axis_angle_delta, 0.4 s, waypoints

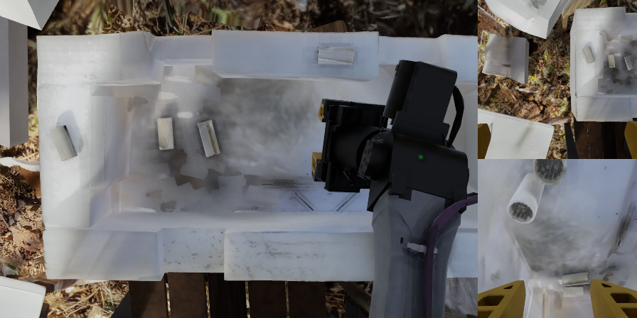R 395 -196 98, 10 34 -93, -99 12 -7, 42. L 275 201 389, 48 2 -88, 1 -100 -1, 93. Camera 442 -113 869, -10 3 -99, 0 -100 -3

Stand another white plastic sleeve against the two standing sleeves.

right position: -2.0 3.9 -0.8; rotation: -0.40 0.04 0.92 31.5; gripper: 4.2
left position: 0.0 0.0 0.0
